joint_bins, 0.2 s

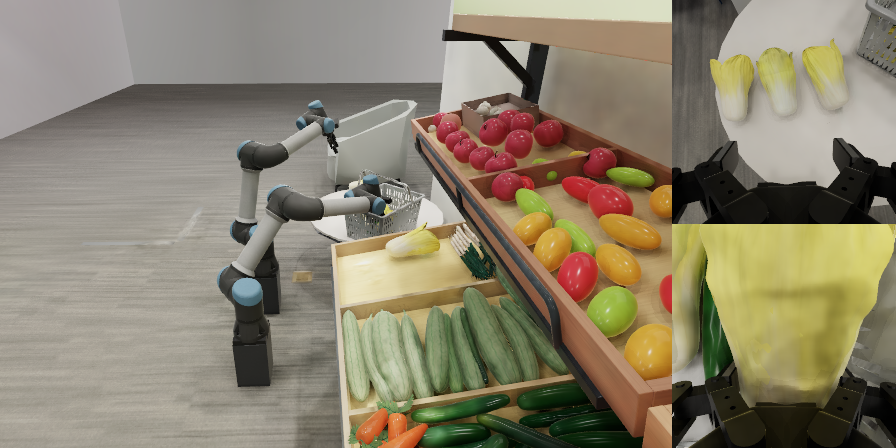R joints -146 -50 60 -112 -97 -13, 613 288 59, 23 1 -97, 71 -69 16, 71. L joints -133 -77 62 -97 -105 49, 400 775 348, 43 8 -90, -6 -99 -12, 85. Camera 304 -1731 1091, 3 90 -44, 100 -4 0

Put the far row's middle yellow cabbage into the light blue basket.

128 127 127 127 128 128 98 128 128 128 128 128 128 255
